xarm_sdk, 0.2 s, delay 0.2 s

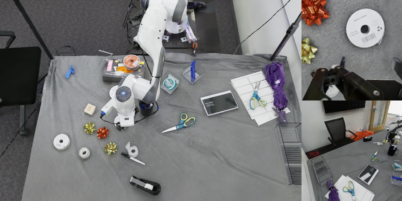R 692 -285 68, 0 -1 -100, -77 64 0, 88. Camera 1208 -183 1381, -45 1 -90, 0 100 1
arm.set_servo_cartesian([692.4, -285.2, 67.9, -179.8, -0.6, -130.0])
arm.set_gripper_position(848)

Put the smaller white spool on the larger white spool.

arm.set_servo_cartesian([695.6, -287.0, 56.9, -180.3, -0.4, -129.9])
